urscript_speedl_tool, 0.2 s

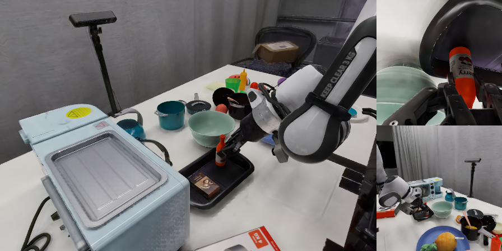R 103 437 533, -52 81 27, -45 0 -89, 29. Camera 498, -1 54 84, 100 1 0

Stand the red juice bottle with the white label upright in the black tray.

speedl(in_tool([0.002, 0.000, -0.002, 0.00, 0.00, 0.00]), a=5)
rq_move(254)
